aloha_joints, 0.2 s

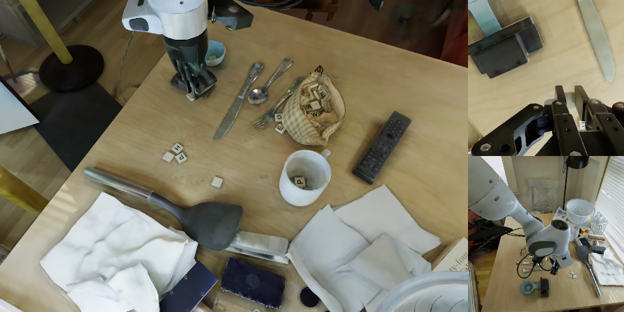R joints 5 23 -14 -128 9 150 36, 534 -83 87, -1 0 -100, 77 64 -1, 17. Camera 961 -1 596, -47 0 -88, 0 100 0
[0.094, 0.403, -0.241, -2.240, 0.158, 2.622, 0.627, 0.19]

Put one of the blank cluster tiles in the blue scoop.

[0.087, 0.258, -0.238, -2.446, 0.108, 2.697, 0.469, 0.00]
